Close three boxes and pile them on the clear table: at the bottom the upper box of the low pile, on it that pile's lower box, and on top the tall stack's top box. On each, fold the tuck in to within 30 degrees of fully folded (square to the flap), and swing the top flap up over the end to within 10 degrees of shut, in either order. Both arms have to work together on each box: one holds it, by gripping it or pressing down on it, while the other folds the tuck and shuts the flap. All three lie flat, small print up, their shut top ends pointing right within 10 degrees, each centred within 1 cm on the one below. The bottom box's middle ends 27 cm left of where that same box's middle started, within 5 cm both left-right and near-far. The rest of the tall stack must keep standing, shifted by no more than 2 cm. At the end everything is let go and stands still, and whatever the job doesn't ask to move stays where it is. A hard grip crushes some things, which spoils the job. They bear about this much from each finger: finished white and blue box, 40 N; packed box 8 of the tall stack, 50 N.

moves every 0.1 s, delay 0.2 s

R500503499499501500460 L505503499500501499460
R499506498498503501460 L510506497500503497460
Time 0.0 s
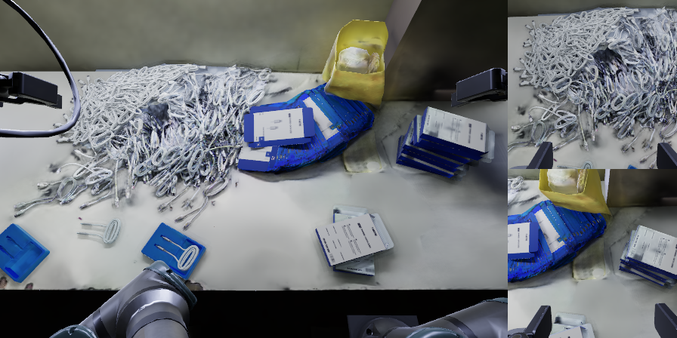C563 R590585325500589546600500501088 L411583323499588548600502499088

R499515496496507501460 L523515493499507498460
R498521494494509501463 L531520490499509499466
R498531491491513501478 L547530486499514500483
R497536489489516501489 L554535484499516500488
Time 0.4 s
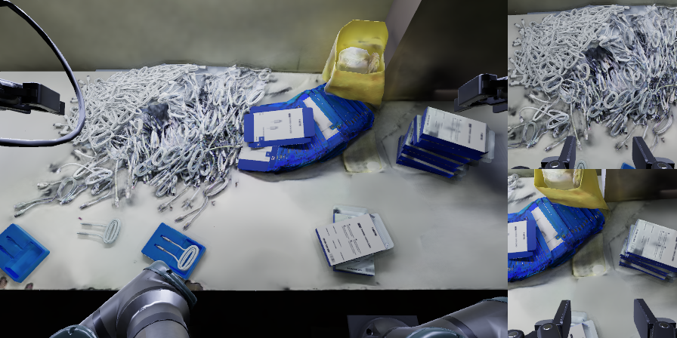C563 R589589324502591542600500494046 L418588321504588546600500492047

R496541488487519502500 L563541482499519500500
R496542487487519503500 L564541481498519501500
R496543487487520504500 L566542480498519501500
R496543487488519505500 L565542480499519501500
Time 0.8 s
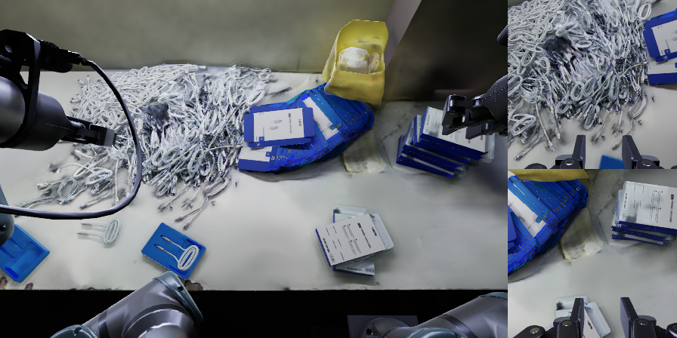C563 R588603320508596527596500472035 L439602316514589543595500470035

R496542487488520506500 L565543480499519500500
R496542486489519506500 L564542480499519501500
R496542487489520507500 L565542480498519501500
R496542488489519507500 L565543479498519501500
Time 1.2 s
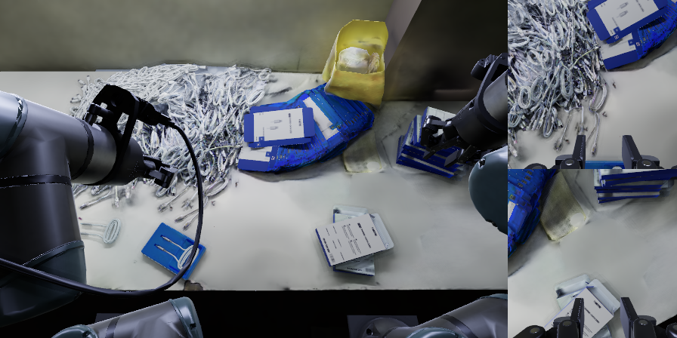C563 R587618315506599510586500449035 L463617309523590537585500448035

R496542488490520509500 L565543479498519501500
R495542487491519509500 L565543480499519501500
R495542487491520510500 L564543480499519501500
R495541488491519510500 L564543480499519501500
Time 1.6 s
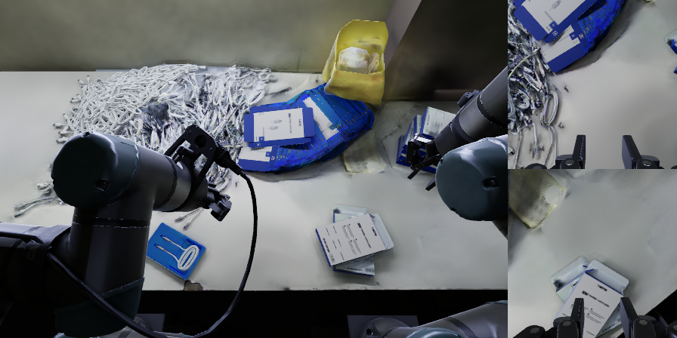C563 R585634310496600497571500430035 L487633302529591529570500429035

R495541488492520510500 L564544479499519502500
R495542488493519510500 L565544480499519502500
R495541488494519511500 L563543480499518502500
R496540489495519511500 L562540481499518501500
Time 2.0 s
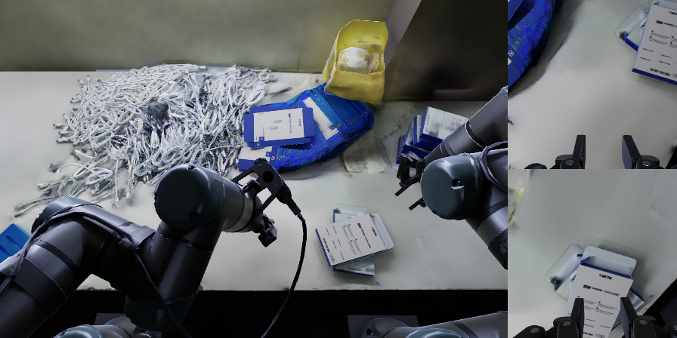C563 R583649305482598489552500415035 L511648295534592520551500414035

R496533490496516510500 L552534484499515501500
R497528492497513508500 L544528487500513501500
R498518495498508506500 L529518491500508501500
R499513497499506504500 L519512494500506501500
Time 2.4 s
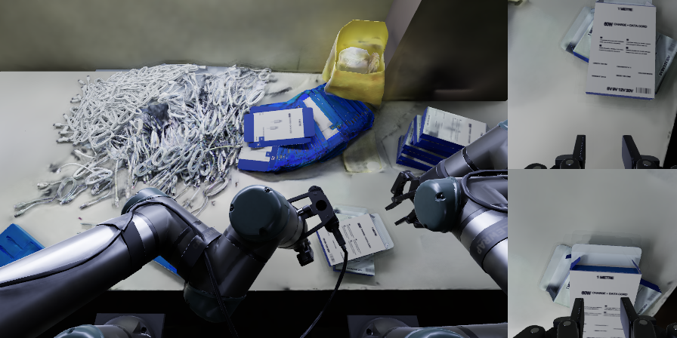C563 R582661302468594489533500406035 L530662289536593512533500406035

R499505499499503502500 L508505498
R500502499 L504502500
hold
hold
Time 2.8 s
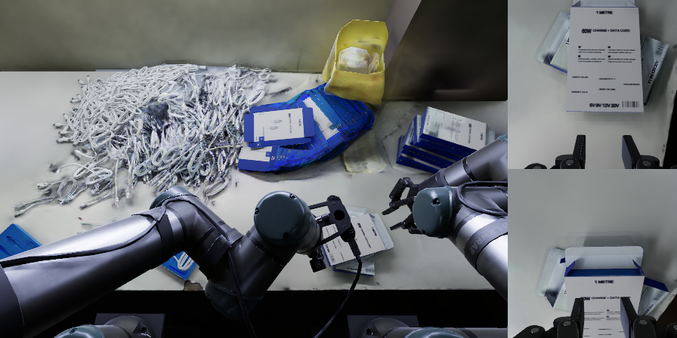C563 R582665301464593489528500404035 L535665287535593510528500404035

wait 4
R503503501499500503500 L506502501
R506506501499500505500 L512505503
R513513502497500513500 L526511506
R518517503495500518500 L536516509
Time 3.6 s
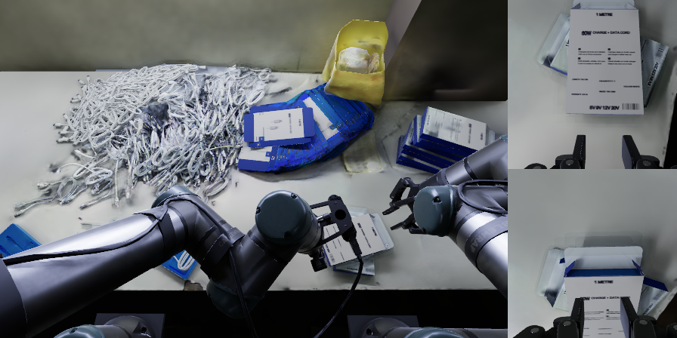C563 R583665301461591488528500404035 L537665288536593510528500404035

R523521504494501522500 L544519510
R524521503494501522500 L544520510
R518522502495501517500 L534517507500501500500
R511522502496500512500 L524515505
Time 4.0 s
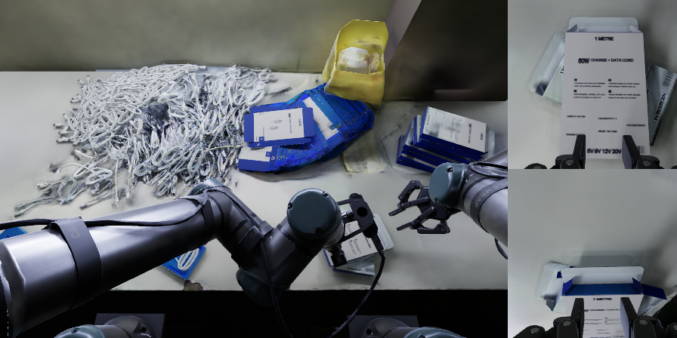C563 R590672302440578483527500404035 L551671292536593510528500404035

R501524500498500505500 L510512502
R498527499 L505511501
R495524498 L500509500
R495520497 L499508500
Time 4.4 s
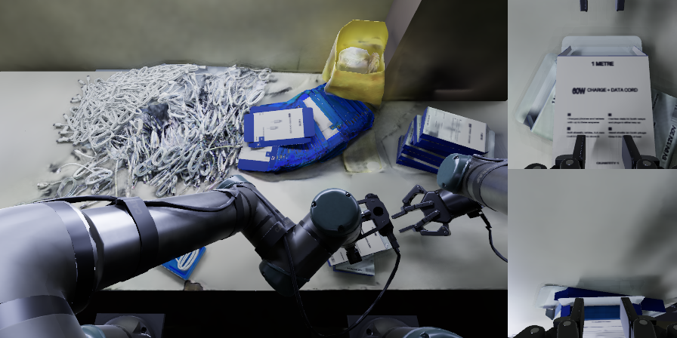C563 R592680303432571481527500404035 L558676293536593510527500404035

R496511498 L499506499
R497506498 L499504499
R498502499 L499503500
R498501499 L498502499
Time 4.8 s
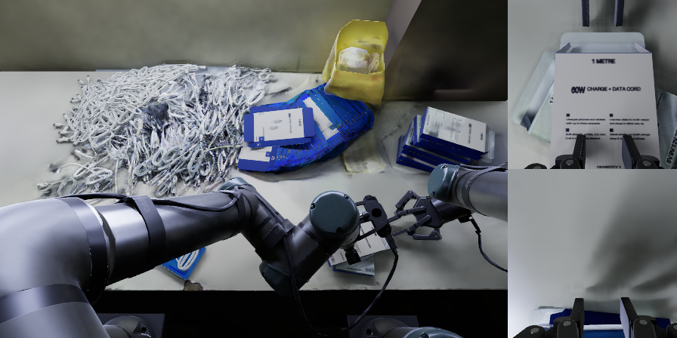C563 R591685302432571481527500404035 L558678293536593510527500404035

L498502499
L498502499
L498502499
L498502499
L498502499
L498502499
L498502499
L498502499
L498502499
L498502499
L498502499
R497501499 L498502499
R494501498 L498502499
R489500497 L498502499
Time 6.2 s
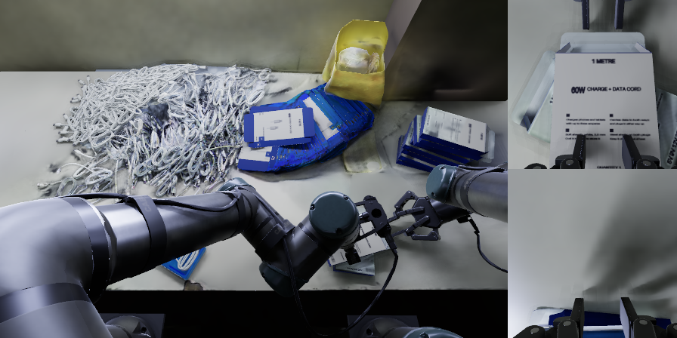C563 R590686302432571480527500404035 L558678293536593510527500404035

R486498496 L498502499
R485493496 L499502499
R486488496 L499502499
R488485497 L498502499
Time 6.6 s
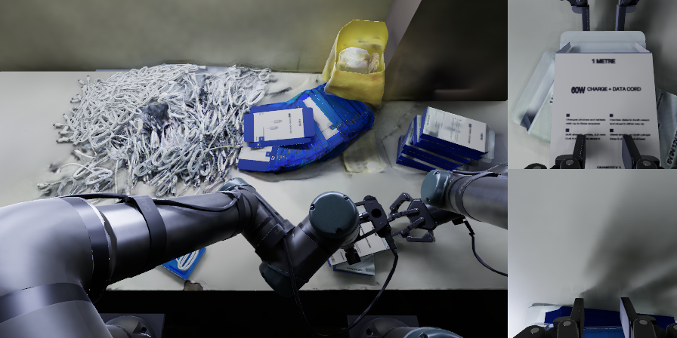C563 R586685301432571480527499404035 L558678293536593510527500404035

R489484497 L498502499
R491485498 L498502499
R491485498 L499502499
R490488497 L499502499
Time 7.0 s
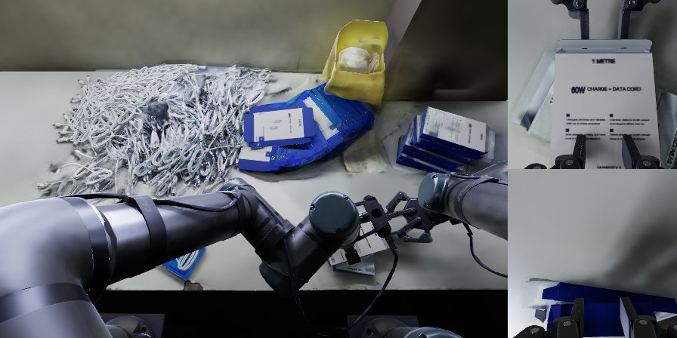C563 R582680300432571480527500404035 L558678293536593510527500404035

R489489497 L498502499
R489494496 L498502499
R489498497 L498502499
R490501497 L499502499
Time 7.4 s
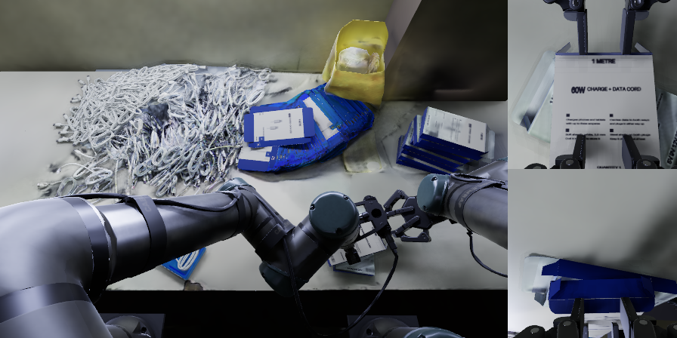C563 R578676299432571480527499404035 L558678293536593510527500404035

R490501498 L499502499
R495495499 L498498499
R499489500 L498493499
R505488502502500496500 L491490497
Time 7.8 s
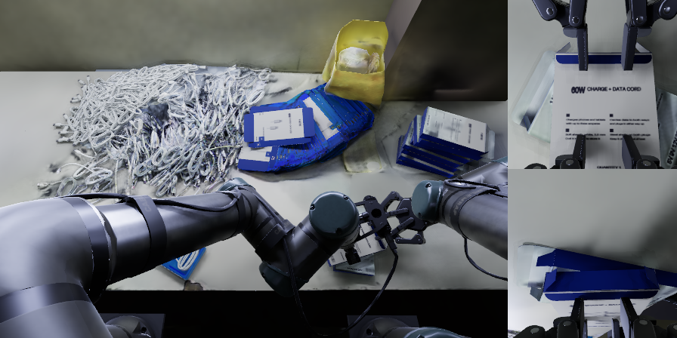C563 R575676297432571480527499404035 L558678293536593510527500404035

R510491503503500491500 L486489497
R516498505505500482500 L470493493
R519503505506500476500 L459497489
R518507505507500475500 L458500489
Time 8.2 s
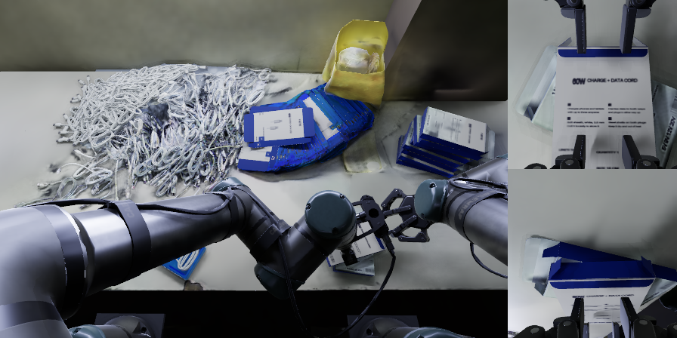C563 R578673298439578483527500404035 L553675291535593510527500404035

R516507504506500478500 L465501491
R509513502504500487500 L481510496
R503519501502500494500 L491519498
R497519499 L502520501
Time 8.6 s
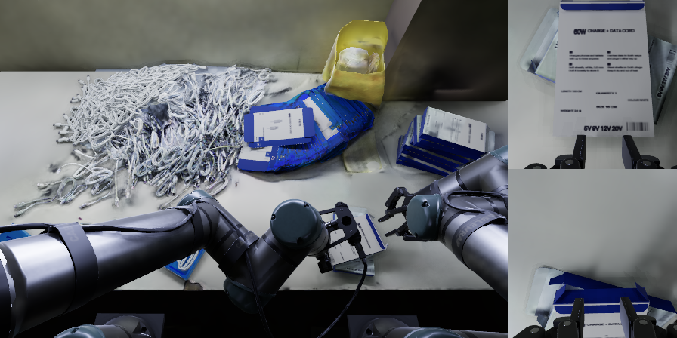C563 R583676300464593490527500404035 L539676288536593510527500404035

R496513499 L504514501
R496505499 L505505501
R497502499 L505501501
R497500499 L503499501
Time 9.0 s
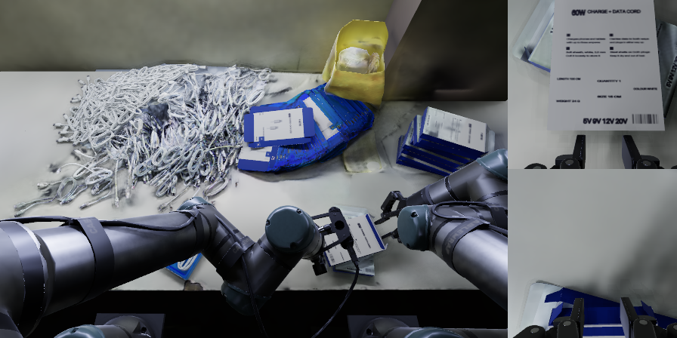C563 R582681300464593490527500404035 L540682288536593510527500404035

R498500499 L502499501
R498499500 L502499501
R498499499 L503499501
R498494499 L503493501
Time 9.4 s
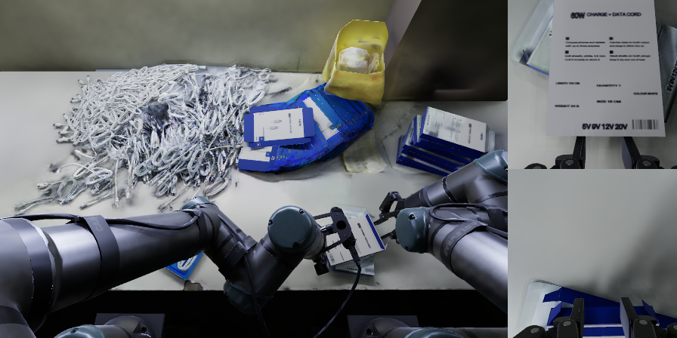C563 R582681300464593490527500404035 L541682288535593510527500404035

R498488499 L503487501
R498484500 L503482501
R498484501 L503481502
R498490500 L503486502
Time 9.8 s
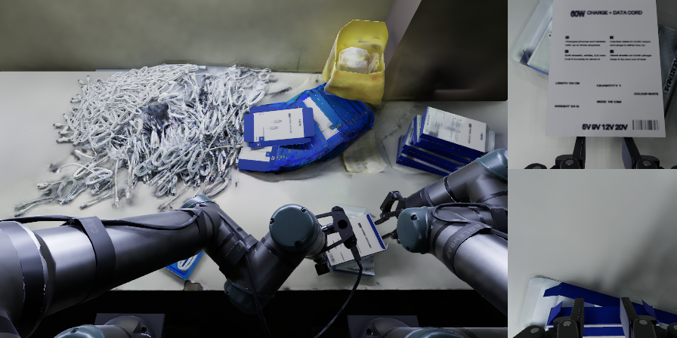C563 R582678299465593490527500404035 L541680288535593509527499404035

R498495500 L503491502
R498499500 L503496502
L503496502
L503496502
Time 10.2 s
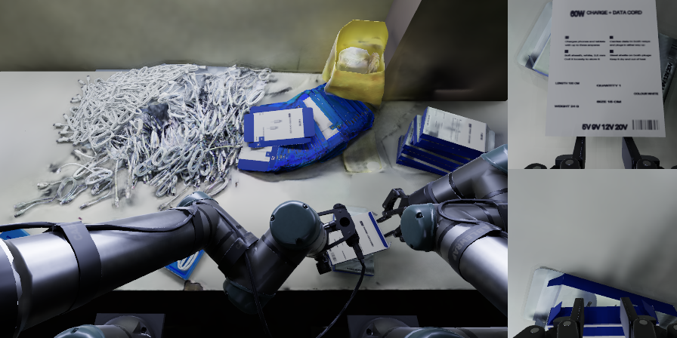C563 R581676299465593490527500404035 L541677288535593509527499404035

L503496502
L503496502
L503496502
L503496502
L503496502
L503496502
L503496502
L503496502
R494499500 L499496502
R490499499 L496496503
R479499498500502501500 L484496503501503498500
R471499497499504501500 L475496504501504498500
R456500496499506501500 L460496506501506498500
R448500496500507501500 L452497507500506499500
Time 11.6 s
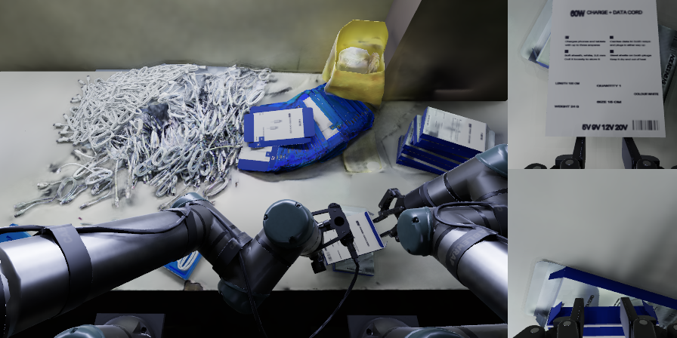C563 R576676299464593491525500403035 L535677288535593509525500403035

R438501495500507501500 L443499507500508499500
R435501495500508501500 L440499508501508499500
R431504494500508500500 L436502507501509499500
R432504495500508501500 L437502508501509498500
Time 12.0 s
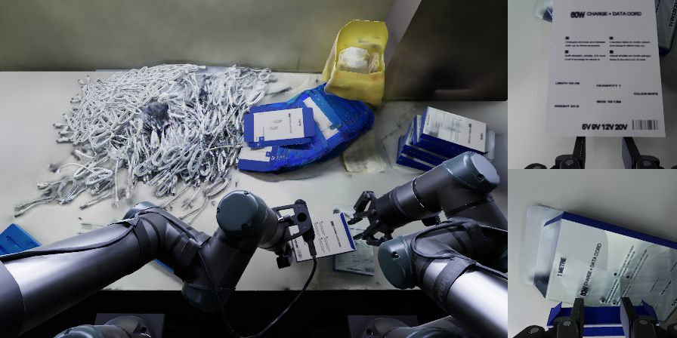C563 R556677297464593494516500401035 L514678290536593505516499401035

R429507492500508500500 L437505507500508500500
R442507496500508500500 L441506507500507500500
R453506496500506500500 L452505506500506500500
R461505497500505500500 L460504504500505500500
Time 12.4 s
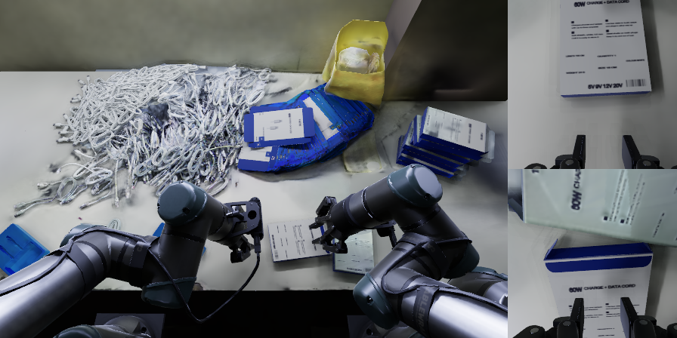C563 R532678295462593498506500400035 L492679293537593502506500400035

R475503498500503500500 L475502503500504500500
R482502499 L483501502
R493500500 L493501501
R496499501 L497500500
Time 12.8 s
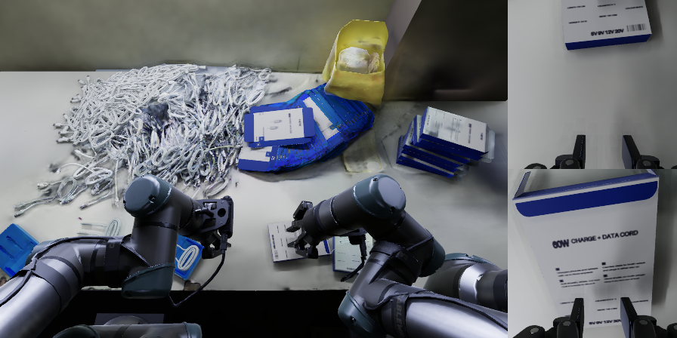C563 R521680294462593499501500400035 L480680294537593499500499400035

hold
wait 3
R501499500500504499500 L503499501501503500500
R502499499500507499500 L507498503501506500500
R503497495500514498500 L516496507500514500500
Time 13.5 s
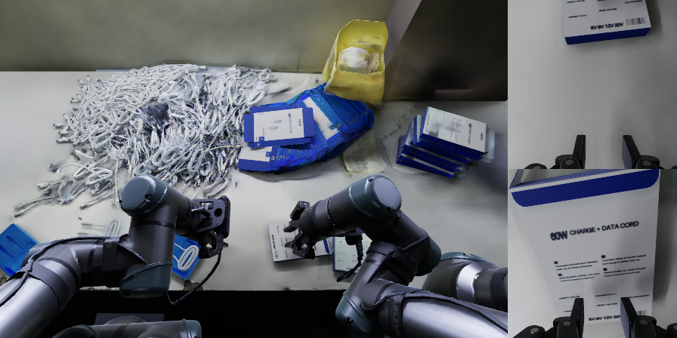C563 R521680294463593500500500400035 L480680294537593499500499400035

R505496492500519498500 L522495510500519500500
R507494489499529497500 L533493514500529500500
R509493487499535497500 L539492516500535500500
R509491485498540496500 L545491519500540500500
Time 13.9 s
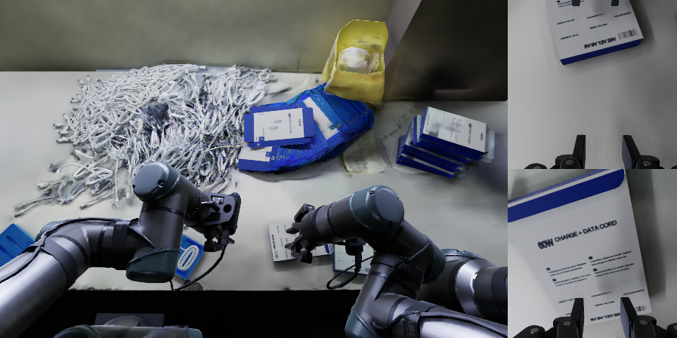C563 R522678292466594508477500403035 L487679297537593492477500403035

R509490484498541496500 L546491519500542500500
R510491485497542497500 L548490520500543500500
R509490485497543497500 L548490521500543500500
R509490485497542498500 L546490520500541500500
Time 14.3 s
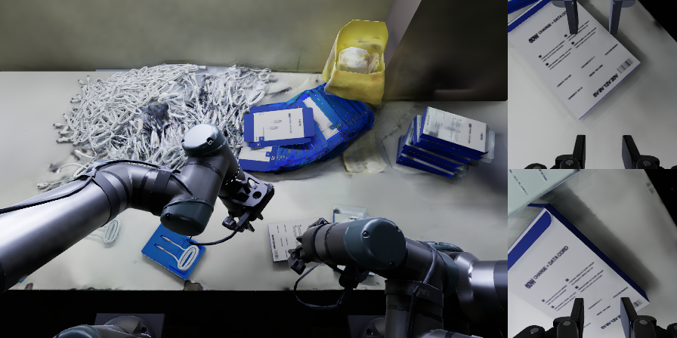C563 R526675286479596520432500427035 L504675304528593474431500427035

R508490485496540498500 L543491519500539500500
R507492487497533499500 L536493516500533501500
R506493490497527499500 L530495513500528501500
R504496493498517500500 L520497509500518500500
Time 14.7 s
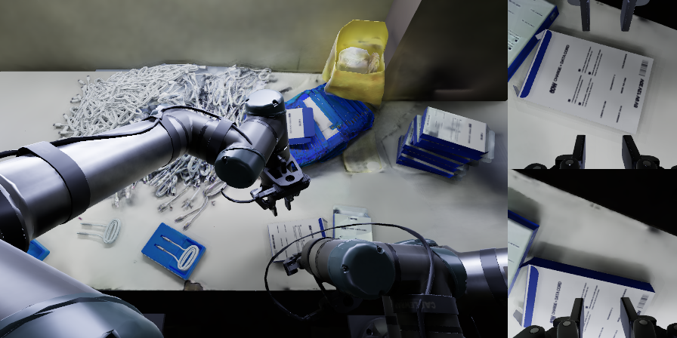C563 R529672281493597523405500470035 L520671312512593464405500469035

R502497495499512500500 L514497506500512500500
R500499497500505500500 L505499503500505500500
L502500501
hold
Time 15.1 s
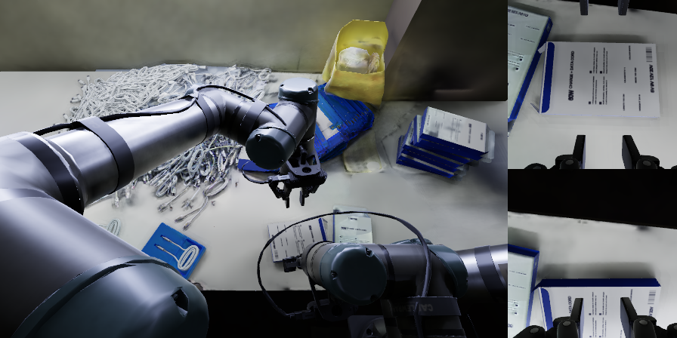C563 R530671279498597523401501487035 L526670314505593463401500487035

hold
hold
R501506500 L501507499
R501513499 L501514497
R502528498 L502528493
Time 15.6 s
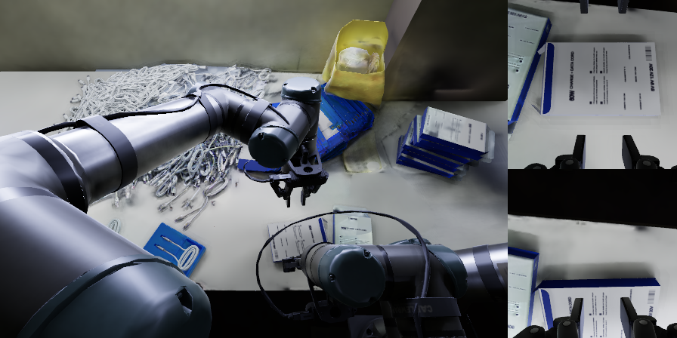C563 R530671279497597523401500487035 L526671314505593463401500487035

R502538497 L502538490
R503538499 L502537492
R502531501 L502530495
R501518504 L501517495
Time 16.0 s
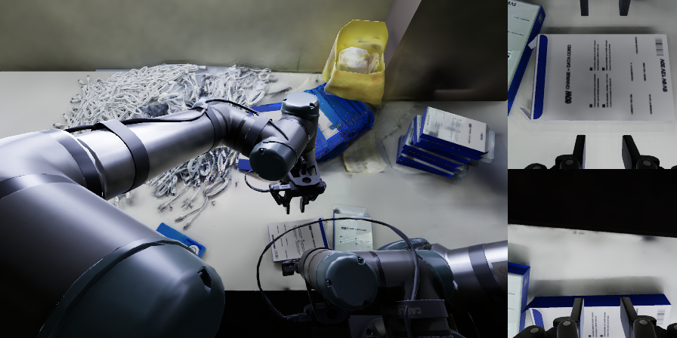C563 R531682278497597523401500487035 L526682311505593463401500487035

R501511506 L501511493
R501503505 L501503494
R501502504 L502500497
R501500502 L501499497
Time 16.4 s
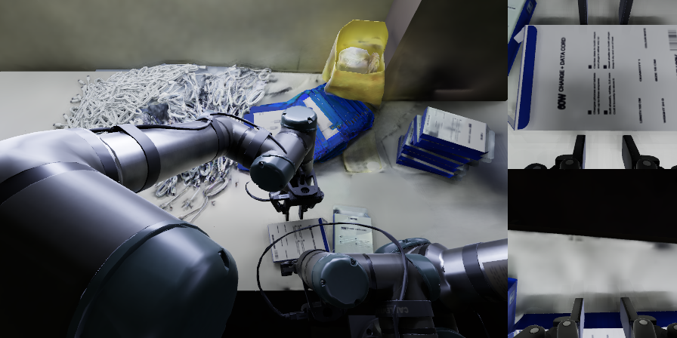C563 R530687280497597523401500487035 L526687310505593463401500487035

R500500502 L501499497
R500500502 L501499498
R500500502 L501499498
R499495502 L500494498
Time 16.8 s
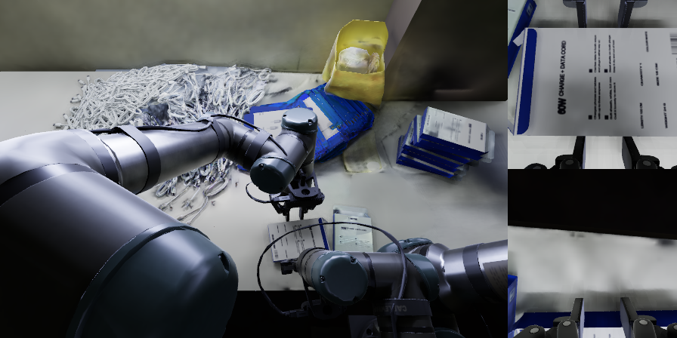C563 R531687280498597522401501487035 L527687309505593463401500487035

R499490501 L499490497
R498487501 L499487497
R499487502 L499487497
R499492502 L500491497
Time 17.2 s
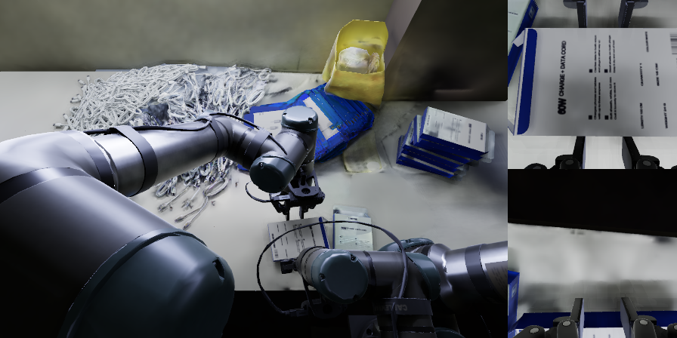C563 R531684280498597522401500487035 L526685309505593463401500487035

R499496502 L500495498
L500499497
L500500497
L501500497
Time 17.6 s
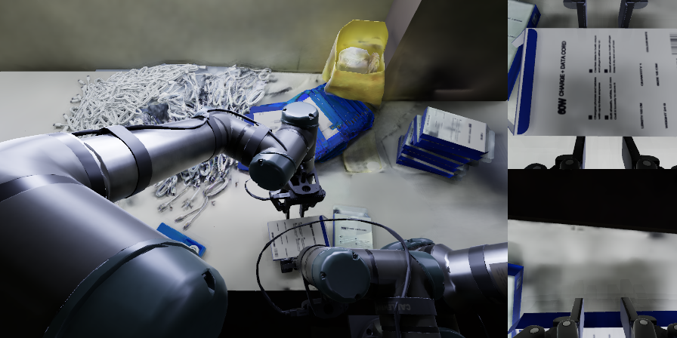C563 R530683280498597522401501487035 L526682309505593463401500487035

L501500497
L501500497
L501500497
L501500497
L501500497
L501500497
L501500497
L501500497
R497499502 L498500497
R494499503 L496500497
R486499503500502501500 L489500497500502500500
R481500503 L484500498
R472500504500504500500 L477501498499504500500
R468501504501504500500 L473501498499504500500
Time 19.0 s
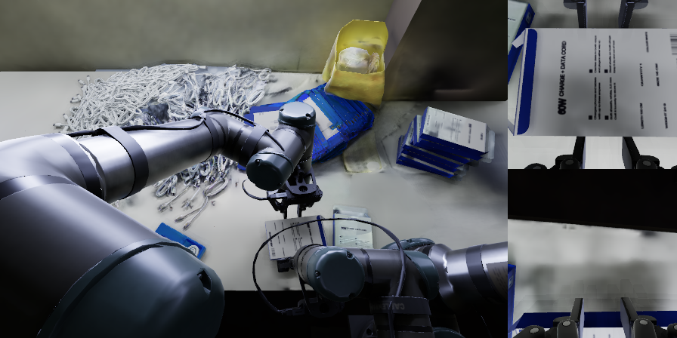C563 R526683281497598522401500488035 L523683310504593464401500489035

R464501504501505500500 L470501498499505500500
R464501504501505501500 L469501498499504500500
R464500505501505500500 L469502499499504500500
R465501505501505500500 L469502499499504500500
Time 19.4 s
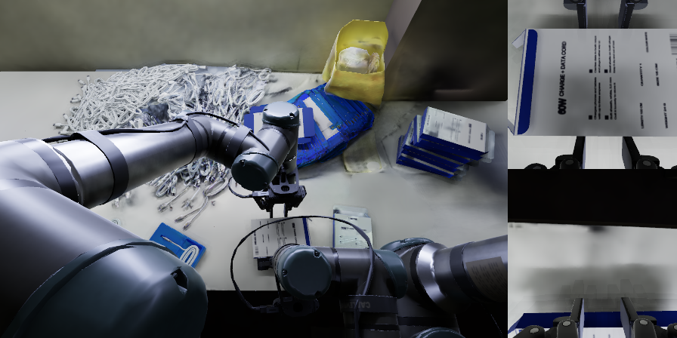C563 R514683281499598522400500493035 L512683310502593463400500494035

R470501504501504500500 L474501498499504500500
R475501504501503500500 L478501498499504500500
R483500503 L485500497
R488500503 L489501497
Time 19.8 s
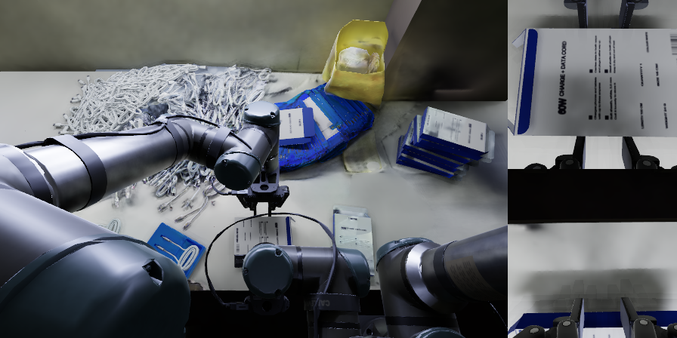C563 R503684282500598522400500499035 L503684311501593463400500499035

R495500503 L495500497
R498500503 L498500497
R500499502 L500500497
R500499502 L500500496
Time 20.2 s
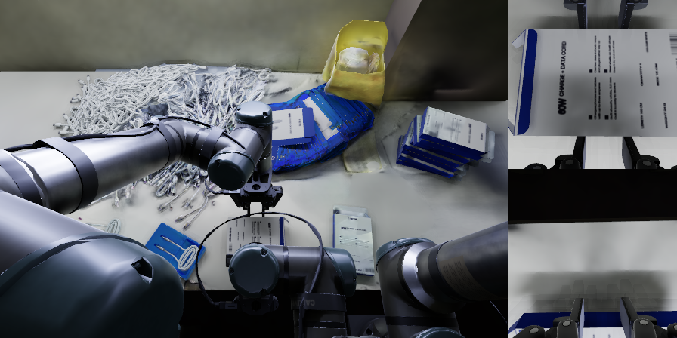C563 R500684282500598522400501499035 L500684311500593463400500499035

R500499502 L500500497
R500500502 L500500497
R500500502 L500500497
R500500502 L500500497
R500499503 L500500497
R500499503 L500500497
R500499502 L500500497
R500500502 L500500496
R500500502 L500500496
R500504502501501500500 L500505496
R500509502 L500509496
R500510499 L501510500
R500507496 L501508503
R501497495 L501498505
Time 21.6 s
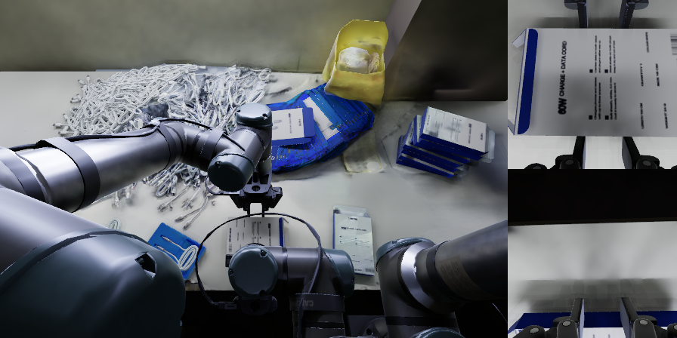C563 R500686282500597522400501500035 L500686311500593463400500499035

R501491494 L500490506
R503478497 L501476505
R502470499500498501500 L501469504500499500500
R513474503500492501500 L505472501501492500500
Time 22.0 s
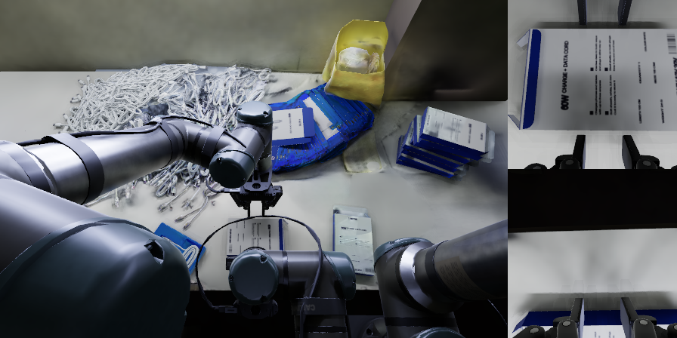C563 R500683280501597523400501500035 L500684312500592462400500500035

R522483506500485500500 L509482499501485500500
R539493511500476499500 L515491496500475500500
R549494514500469499500 L518493495500469500500
R561495516499461500500 L522493493500461500500
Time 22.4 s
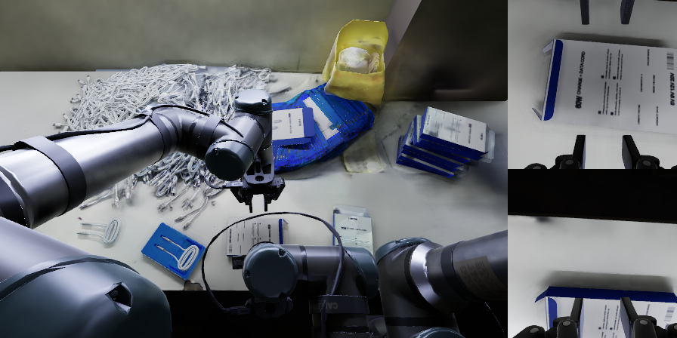C563 R507675282496597523401500483035 L503676312506593463401500484035

R566494517499457500500 L525492493500457500500
R568494517500457500500 L528492492500454500500
R546496511500472500500 L518495495500471500500
R543497509500474500500 L519495493500472500500
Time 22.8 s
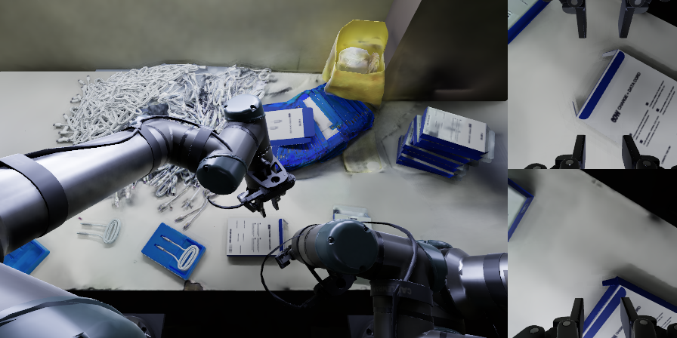C563 R530673288486597517423500437035 L511674310523593471423499436035

R529499505500482500500 L512497496500484499500
R547497507500475500500 L526495489500474499500
R532498502500484500500 L518497493501487500500
R548497503500479500500 L530495486500477500500
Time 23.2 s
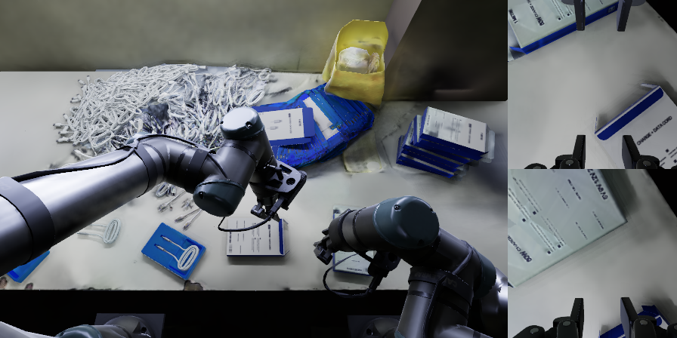C563 R543672291482597513444500417035 L517673308531593479444500417035

R530498501500485500500 L518497492500487500500
R550498500500481500500 L534497483500481500500
R556498496499480500500 L543497480500481500500
R564497495500480500500 L551497474500479500500
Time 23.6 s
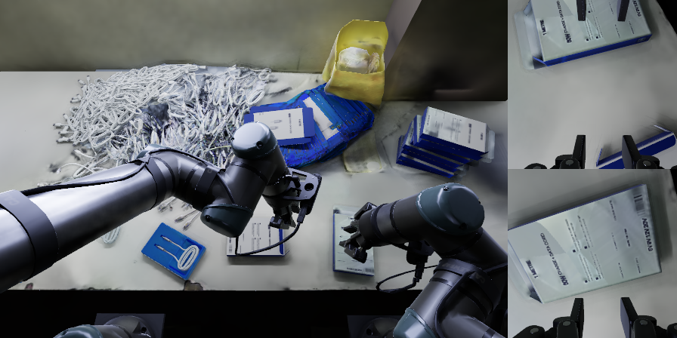C563 R557671292479598508464500407035 L526671304535593486463500407035

R552498494500484500500 L544498477500484500500
R534499495500491500500 L530498485500491500500
R524499496500494500500 L521499490500494500500
R509500498 L508499496
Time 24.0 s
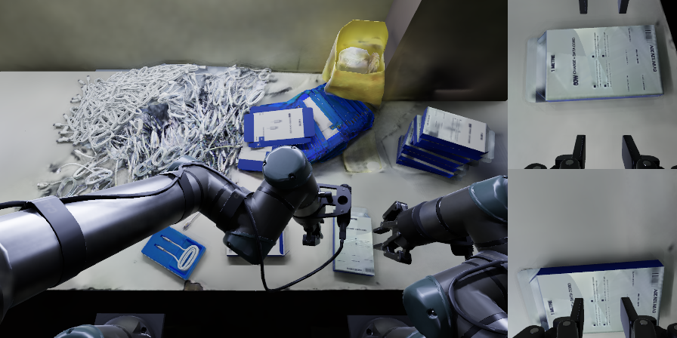C563 R578670290478597504485500401035 L543671296537593494485500401035

R504500499 L504500498
hold
hold
R501507500 L502507500
